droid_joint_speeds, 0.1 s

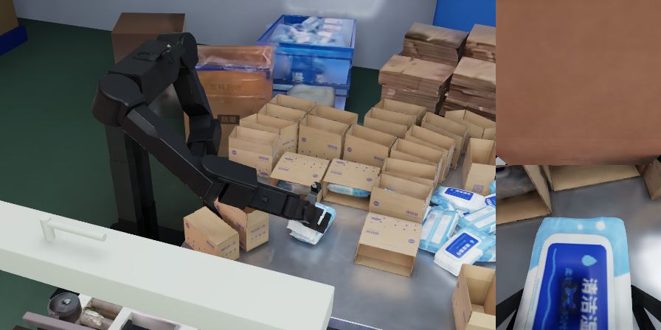R joints -67 14 94 -37 -56 46 14, 576 -42 51, 16 62 -76, 97 -24 0, 99. L joints 10 -11 -76 95 15 42 -5, 317 -101 60, 83 -53 -17, -54 -84 -1, 88. Camera 866 -1466 1253, -28 78 -56, 94 34 0

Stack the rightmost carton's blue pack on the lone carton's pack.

[-0.04, 0.06, -0.03, -0.10, -0.04, -0.01, 0.04, 0.00, 0.00, 0.00, 0.00, 0.02, -0.01, 0.00, -0.02, 0.16]
